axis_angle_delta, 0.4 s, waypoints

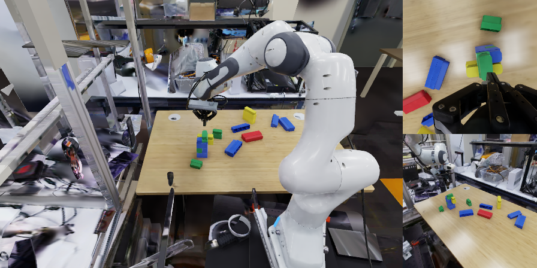R 490 400 233, -1 0 -100, 6 100 0, 0. Camera -435 270 919, 77 12 -63, 16 -99 0

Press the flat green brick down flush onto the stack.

position: 1.1 1.4 -1.4; rotation: -0.36 -0.76 -0.54 1.1; gripper: 0.0
